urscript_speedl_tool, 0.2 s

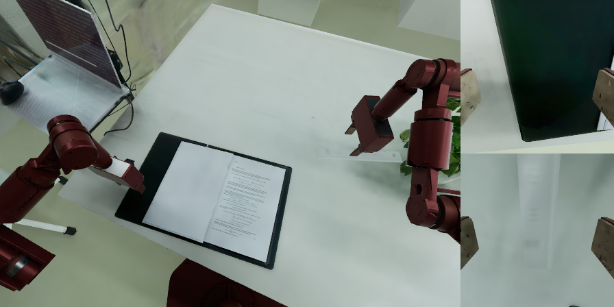R 398 609 364, 0 100 0, -5 0 -100, 74. L -306 647 233, 8 100 -6, 92 -9 -37, 74. Base. Head 0 62. Camera 690, 0 88 47, 100 0 0

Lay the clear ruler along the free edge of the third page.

speedl(in_tool([-0.005, 0.010, 0.021, -0.03, 0.00, 0.00]), a=5) # right
rq_move(0) # right
speedl(in_tool([-0.004, -0.013, 0.009, 0.04, -0.03, 0.03]), a=5) # left
rq_move(0) # left
set_base([0.000, 0.000, 0.00])
set_head([0.00, 0.00])
